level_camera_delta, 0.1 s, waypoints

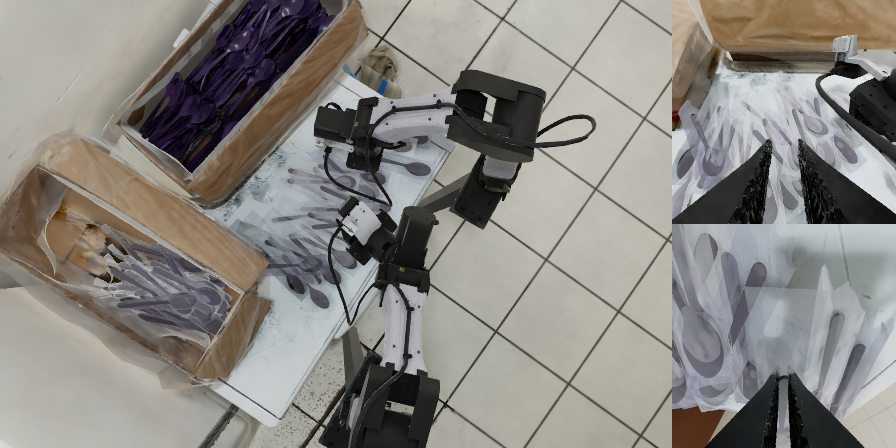R 64 1113 200, 2 100 -6, 24 6 97, 10. L 20 1035 63, -60 63 50, 65 1 76, 29. Camera 1138, 0 100 5, 100 0 0

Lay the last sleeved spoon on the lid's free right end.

R493501511507493506490 L494490495502496502498
